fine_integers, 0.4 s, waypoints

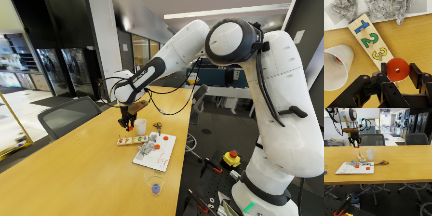R 647 137 148, 1 -3 -100, -24 97 -3, 37. Camera 106 448 565, 60 -68 -43, -75 -66 0
64719,13728,14848,-3763,31149,-463,3656

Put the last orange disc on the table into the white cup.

69457,2876,14781,-2675,31310,-38,0
